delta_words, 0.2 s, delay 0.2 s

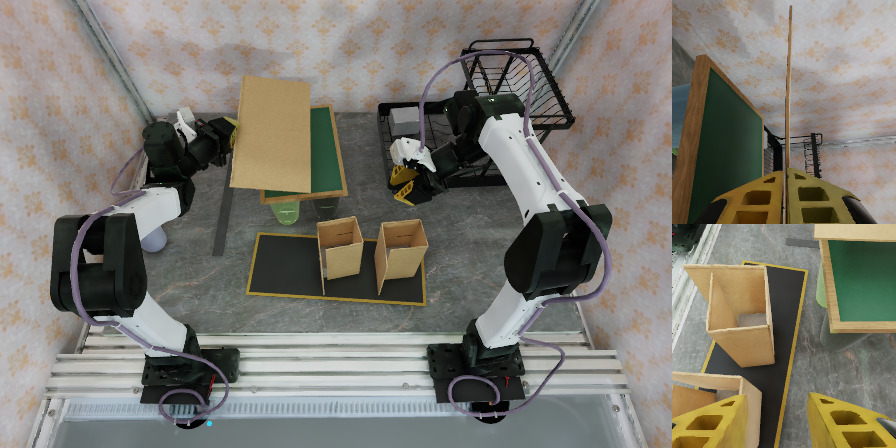R 126 613 430, -74 67 -11, -14 0 99, 34. L -227 611 602, 56 10 82, 20 -98 -1, 2. Camera 854, 0 87 49, 100 0 0

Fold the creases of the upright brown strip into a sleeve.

R right 6 up 18 near 9 tipaway 1 cw 4 tipleft 5 open 3 L right 15 up 36 near 21 tipnear 1 cw 12 tipleft 21 close 2
